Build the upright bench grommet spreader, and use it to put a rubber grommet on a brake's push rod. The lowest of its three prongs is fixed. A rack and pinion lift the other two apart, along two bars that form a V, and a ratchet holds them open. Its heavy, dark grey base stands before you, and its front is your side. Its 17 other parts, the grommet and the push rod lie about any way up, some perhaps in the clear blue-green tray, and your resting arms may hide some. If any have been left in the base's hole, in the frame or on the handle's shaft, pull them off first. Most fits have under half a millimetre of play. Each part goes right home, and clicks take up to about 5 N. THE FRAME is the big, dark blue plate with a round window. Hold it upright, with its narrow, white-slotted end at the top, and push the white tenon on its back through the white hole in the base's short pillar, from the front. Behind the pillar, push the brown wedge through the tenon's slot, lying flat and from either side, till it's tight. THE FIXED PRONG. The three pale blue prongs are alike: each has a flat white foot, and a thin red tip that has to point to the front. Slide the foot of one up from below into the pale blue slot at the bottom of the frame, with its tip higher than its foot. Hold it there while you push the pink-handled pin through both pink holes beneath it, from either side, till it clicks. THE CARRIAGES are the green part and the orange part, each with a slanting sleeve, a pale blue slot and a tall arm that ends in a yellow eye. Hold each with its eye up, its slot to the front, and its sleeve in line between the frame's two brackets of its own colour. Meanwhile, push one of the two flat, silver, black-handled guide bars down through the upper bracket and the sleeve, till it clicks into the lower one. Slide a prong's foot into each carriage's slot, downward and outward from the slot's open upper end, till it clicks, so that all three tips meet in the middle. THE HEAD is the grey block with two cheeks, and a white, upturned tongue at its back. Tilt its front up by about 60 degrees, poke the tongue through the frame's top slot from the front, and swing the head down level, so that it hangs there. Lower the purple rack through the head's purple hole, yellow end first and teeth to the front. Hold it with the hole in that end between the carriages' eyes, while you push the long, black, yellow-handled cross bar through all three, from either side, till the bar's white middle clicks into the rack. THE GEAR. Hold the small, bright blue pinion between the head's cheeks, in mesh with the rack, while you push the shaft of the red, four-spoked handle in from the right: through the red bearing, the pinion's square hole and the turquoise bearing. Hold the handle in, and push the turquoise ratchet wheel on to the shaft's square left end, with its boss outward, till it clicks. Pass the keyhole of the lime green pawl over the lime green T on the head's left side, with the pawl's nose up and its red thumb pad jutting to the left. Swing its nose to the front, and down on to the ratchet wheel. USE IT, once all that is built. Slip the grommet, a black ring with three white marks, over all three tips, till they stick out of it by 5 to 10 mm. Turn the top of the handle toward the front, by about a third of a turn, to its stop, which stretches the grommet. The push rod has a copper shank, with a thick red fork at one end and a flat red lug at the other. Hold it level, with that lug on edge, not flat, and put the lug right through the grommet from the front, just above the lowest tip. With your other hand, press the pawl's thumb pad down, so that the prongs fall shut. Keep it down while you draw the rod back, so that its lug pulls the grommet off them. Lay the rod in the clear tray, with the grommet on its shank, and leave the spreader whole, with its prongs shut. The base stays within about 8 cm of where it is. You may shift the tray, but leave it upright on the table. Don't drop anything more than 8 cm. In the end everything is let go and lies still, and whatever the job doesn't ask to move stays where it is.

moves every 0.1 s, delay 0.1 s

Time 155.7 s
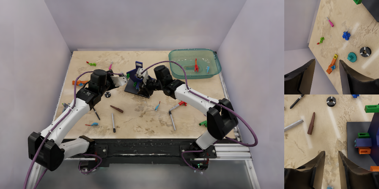C561 R494700365417551525531504595030 L452685378518553583536575445046

R486511494506509504507 L502489502502500496500
R486509496507509505506 L501489503503500497500
R484517491507509506511 L500490503503500498500
R483522485506508506507 L499493502
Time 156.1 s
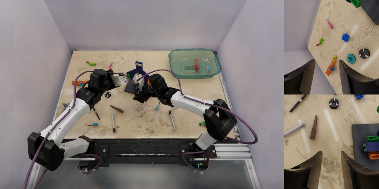C561 R488705360417547530535502594039 L453684378520552583538574444046

R484523486506509507506 L499494501
R486524489506510507500 L500495501
R488525489506511507500 L500496501
R490525488505511508500 L500498501
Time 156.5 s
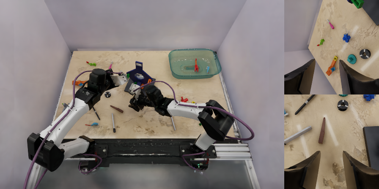C561 R482712352416542534537500593045 L453683378520551584538574445046

R492521487505511509500 L500498501
R494519487505511510500 L500498501
R495517489505511510500
R497515492504510510500
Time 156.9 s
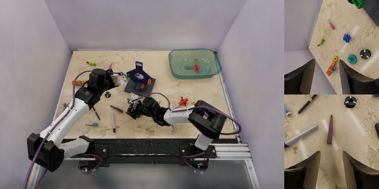C561 R479720345415536539542500591045 L453683378520551584539574445046

R499510497504509509500
R499507503503508507500
R499505506503507505500
R498507506502506504500
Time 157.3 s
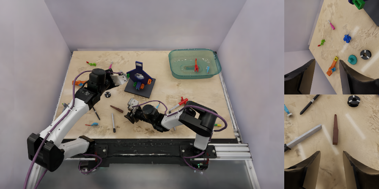C561 R477725343415529543545500589045 L453682378520550584539575446046

R499510505502505502500
R498509505501504502500
R497508505501504502500
R496506505502504502500
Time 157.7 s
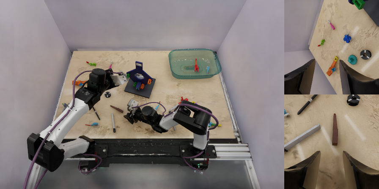C561 R476728343415528544547501588045 L453682378520550584539575446046

R496503505502504502500
R498501505502504502500
R500499504502504501500
R501498505502504501500
